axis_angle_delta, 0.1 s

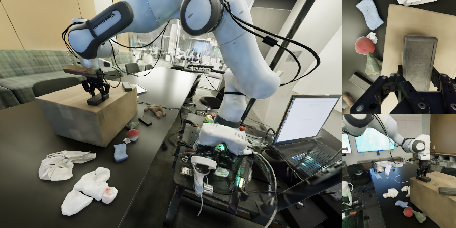R 715 128 283, -1 2 -100, 96 26 0, 52. Camera 193 565 595, 17 -83 -53, -95 -29 15

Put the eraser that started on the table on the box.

position: -0.1 -0.1 0.0; gripper: 7.4
